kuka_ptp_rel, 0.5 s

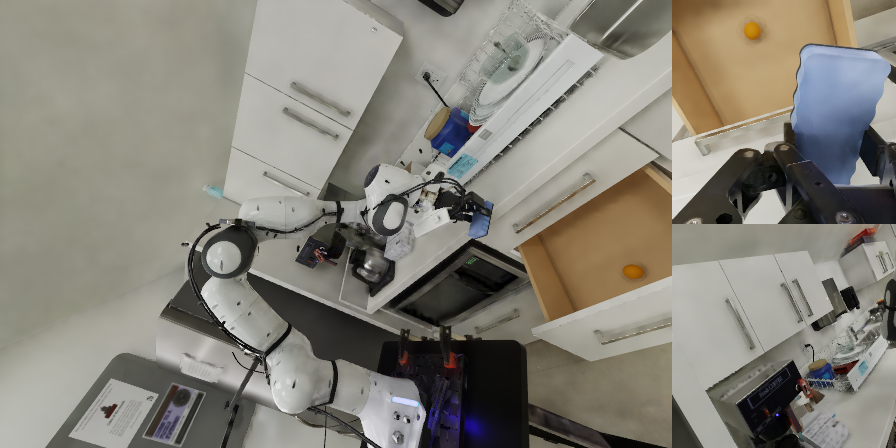R joints -26 24 -1 -130 11 162 -35, 505 -257 69, 15 -1 -99, 7 100 0, 50. Camera -19 -764 544, 50 85 -16, 30 -34 -89

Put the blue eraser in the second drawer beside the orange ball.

PTP_REL {A1 -5.42, A2 23.26, A3 3.46, A4 10.75, A5 -1.55, A6 11.69, A7 -7.41}
GRIP(9.7)
